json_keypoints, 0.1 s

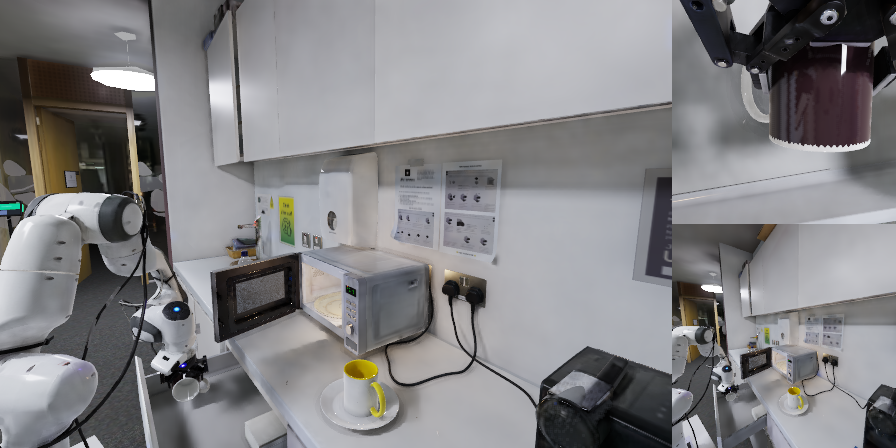R 410 274 -124, 20 37 -91, -90 44 -2, 81. Camera -57 -754 548, 77 62 -14, 63 -78 -1
{"arm": {"points": [385.9, 230.3, -14.9, 455.5, 251.8, -122.9, 365.0, 296.6, -125.0]}}

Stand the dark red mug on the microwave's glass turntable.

{"arm": {"points": [388.2, 228.9, -6.9, 440.8, 257.7, -115.1, 387.1, 285.1, -117.1]}}
